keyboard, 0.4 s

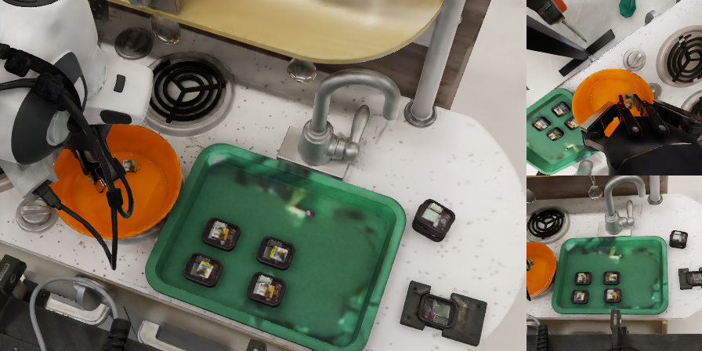R -206 913 497, 0 100 -3, -61 2 79, 29. Camera 954, 0 88 48, 100 0 0

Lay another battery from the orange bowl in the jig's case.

-
